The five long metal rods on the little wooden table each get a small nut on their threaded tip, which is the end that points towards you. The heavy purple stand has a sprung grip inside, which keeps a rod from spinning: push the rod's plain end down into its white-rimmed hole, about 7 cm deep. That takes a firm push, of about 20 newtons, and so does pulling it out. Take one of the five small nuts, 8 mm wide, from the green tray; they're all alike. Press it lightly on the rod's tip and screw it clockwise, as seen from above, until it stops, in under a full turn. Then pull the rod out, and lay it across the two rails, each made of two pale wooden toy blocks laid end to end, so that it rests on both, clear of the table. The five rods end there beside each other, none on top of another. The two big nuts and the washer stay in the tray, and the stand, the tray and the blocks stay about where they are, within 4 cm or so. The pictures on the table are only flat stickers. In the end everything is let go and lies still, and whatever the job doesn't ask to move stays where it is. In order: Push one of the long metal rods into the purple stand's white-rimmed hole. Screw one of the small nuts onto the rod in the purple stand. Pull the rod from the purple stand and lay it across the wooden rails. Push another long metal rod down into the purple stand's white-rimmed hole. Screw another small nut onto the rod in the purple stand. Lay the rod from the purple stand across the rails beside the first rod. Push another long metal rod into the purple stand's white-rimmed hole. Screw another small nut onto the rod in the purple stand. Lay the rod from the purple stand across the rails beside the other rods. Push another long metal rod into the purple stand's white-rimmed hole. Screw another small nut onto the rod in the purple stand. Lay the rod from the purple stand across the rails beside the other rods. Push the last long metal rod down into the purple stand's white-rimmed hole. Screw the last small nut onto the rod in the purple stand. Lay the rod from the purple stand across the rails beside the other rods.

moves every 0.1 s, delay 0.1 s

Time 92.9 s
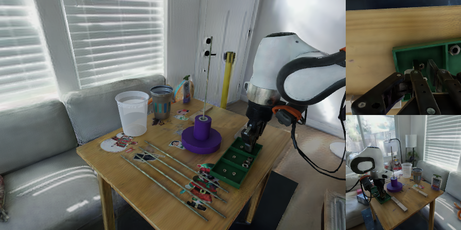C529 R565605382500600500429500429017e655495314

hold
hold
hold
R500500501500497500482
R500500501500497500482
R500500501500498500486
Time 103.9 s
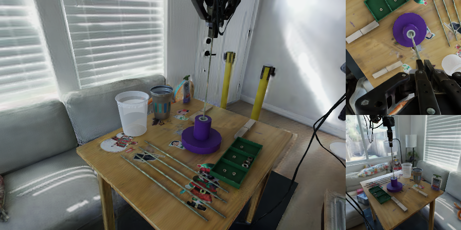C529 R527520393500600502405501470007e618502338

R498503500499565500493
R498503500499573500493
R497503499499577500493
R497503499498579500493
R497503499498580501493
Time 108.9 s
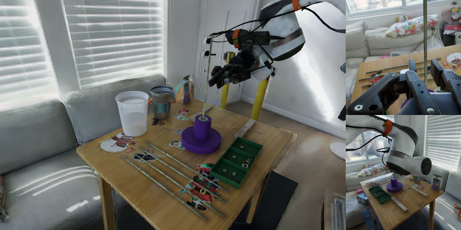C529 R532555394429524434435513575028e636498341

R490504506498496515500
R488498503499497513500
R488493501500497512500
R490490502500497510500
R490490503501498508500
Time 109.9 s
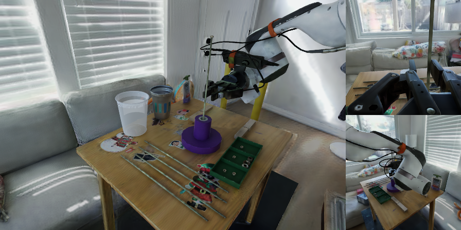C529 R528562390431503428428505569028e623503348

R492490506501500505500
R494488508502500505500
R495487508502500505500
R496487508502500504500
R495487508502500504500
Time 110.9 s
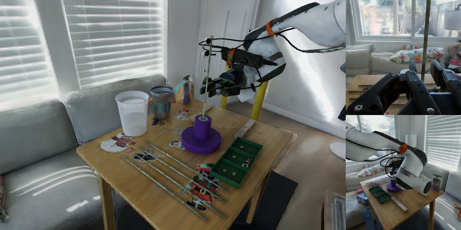C529 R526559391431500427427500569028e622504349

R499502500
hold
hold
hold
hold
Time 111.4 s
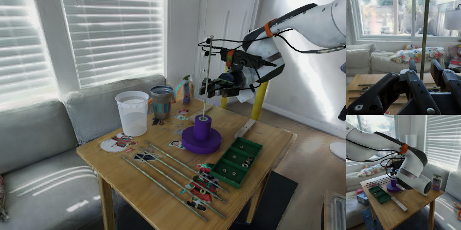C529 R525560391431500427427500569028e622504350

R501499499500500500472
R501499499500500500472
R501499499500500500476
R501499499500500500486
R501499500500500500495
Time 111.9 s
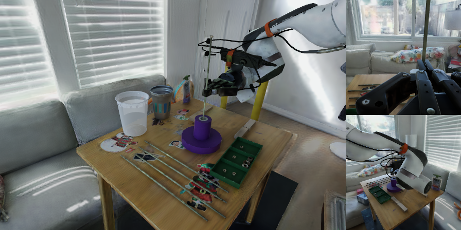C529 R525560391431500427427500569005e622504349

R501499500500500500495
R501492500500500500495
R501486500
R501481500
R501477500
R501473500
R501469500
R501467500
R501465499
R501465499
R501465499
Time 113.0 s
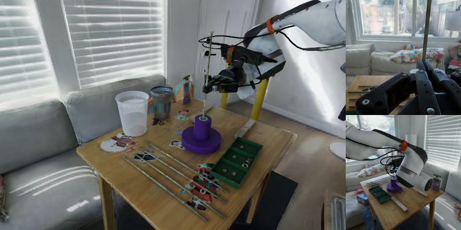C529 R525556392432501427427499568006e623503349

R500466498
R500467498
R500468498
R500467498
R500463497
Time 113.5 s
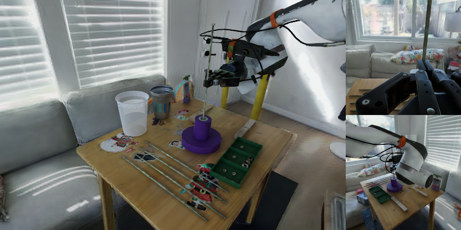C529 R525552392432501427427499568006e625502348

R500460497
R500452497
R500448497
R499460497
R499477497
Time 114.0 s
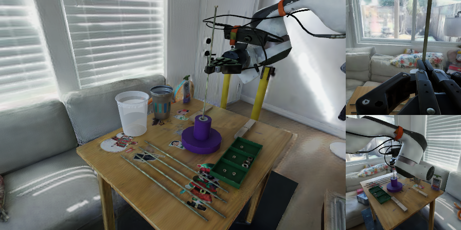C529 R526541392432501427427498568005e628501346

R497491497498501498495
R496498498498501497495
R496500498498501497495
R496500498498501497495
R497500499498501498495
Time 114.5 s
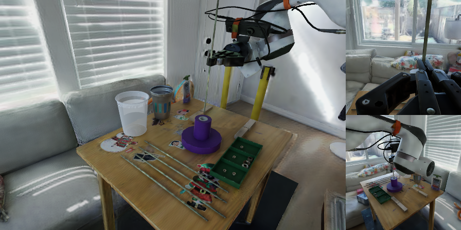C529 R526537392432500427427498568005e630500345

R497500499
hold
hold
hold
hold
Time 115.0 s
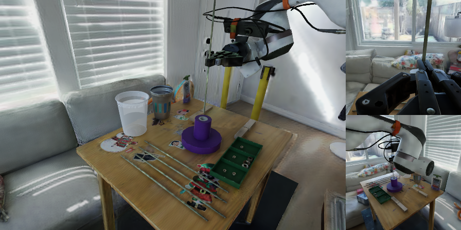C529 R525537391432501427427500568005e630500345

hold
hold
hold
hold
hold
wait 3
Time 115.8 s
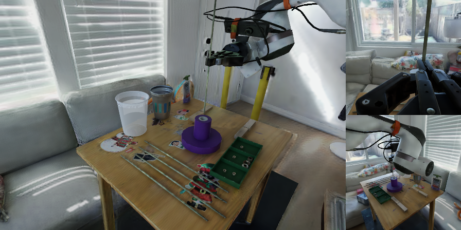C529 R525536391431500427427500569005e630500345

hold
R503500504504498500495
R506500507507495500495
R511499513514491501495
R516501519519486501495
R519506524524483500495
R520513528526481499495
R519521529527480498495
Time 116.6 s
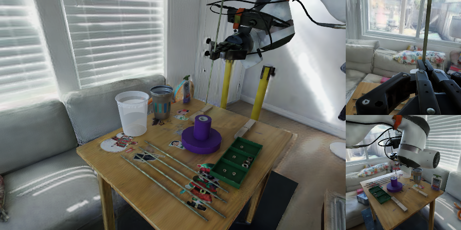C529 R529533395437509423422488562005e628501347

R518526529527479498495
R518531528527479498495
R519534529526478498495
R521536529526478497495
R522537529526478497495
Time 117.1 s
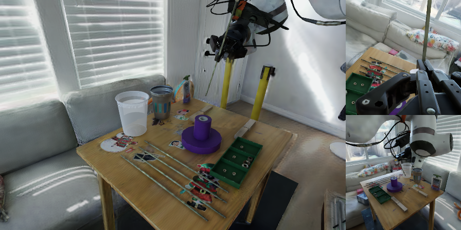C529 R535537403451532419413471541005e621507355

R523538529526478497495
R523538529526478497495
R524538529525478497495
R525538528525478497495
R526538528524478497495
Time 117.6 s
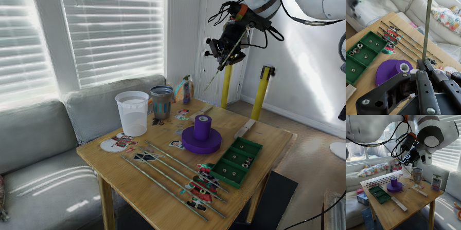C529 R540547411466556424408462513005e615512361

R525538528524479497495
R523539529525480497495
R521539528525480497495
R520539526525480498495
R521538523524480498495
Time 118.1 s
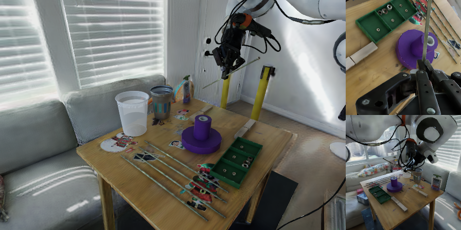C529 R547559421481577439409463483005e613513360

R523538520522480499495
R525538517521480499495
R526539515521480499495
R527540513521480499495
R527541511521480500495
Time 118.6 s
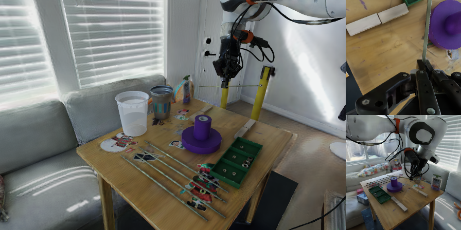C529 R551572431491592463414474455005e614509353

R527542509520479500495
R527542509520479500495
R526542509521479499495
R524540508519480499495
R522535505516482499495
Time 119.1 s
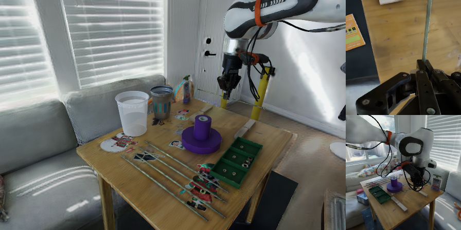C529 R556587439495599489425489435005e621503345

R519529503512485499495
R517521503509487499495
R514516502506490498495
R511513502504492498495
R509511502503493497495
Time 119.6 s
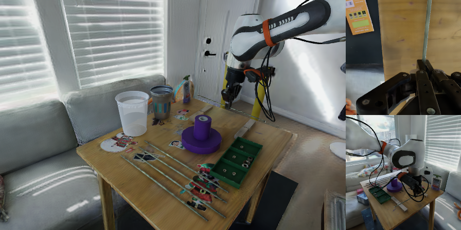C529 R560598440494600501432497426005e627500342

R509509502502493497495
R508509503502494497495
R508509504502494497495
R507509504502494497495
R507507504502494497495
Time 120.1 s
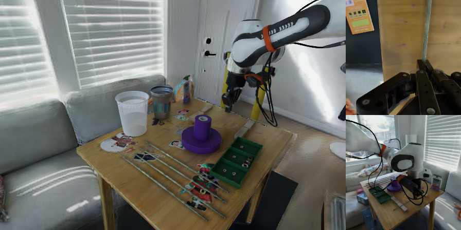C529 R560601439494600502433498426005e627500342

R506504504501494497495
R506502504501494497495
R506501505501495497495
R505501505501495497495
R505501505501495497495
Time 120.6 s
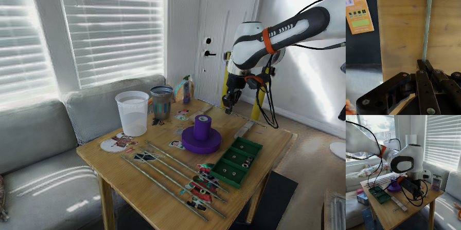C529 R560603439494600503434498425005e627500342

R505501505501495497495
R505501505501497497495
R504501504501498498495
R503500503
R501500502
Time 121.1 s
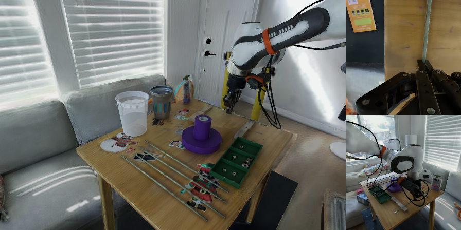C529 R562603440495600503437500422005e627500342

hold
hold
hold
hold
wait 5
R500503500
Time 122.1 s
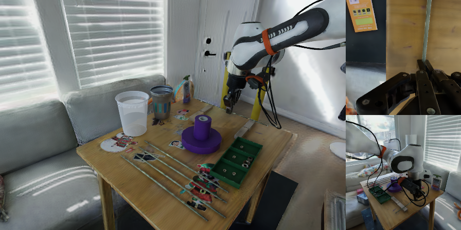C529 R562603440496600504437500422005e627500342

R500506500
R500505500
R500504500
R499502500500501500514
R499501500500501500510
R498501500500501501509
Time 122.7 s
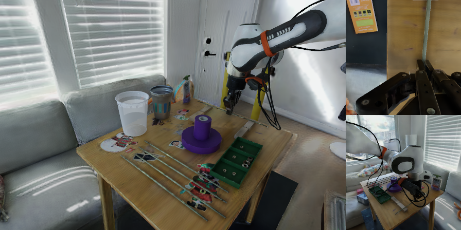C529 R562604441497600504437501422011e626500342

hold
R499489499
R499477499
R489464486499501500508
R482454470499501500508
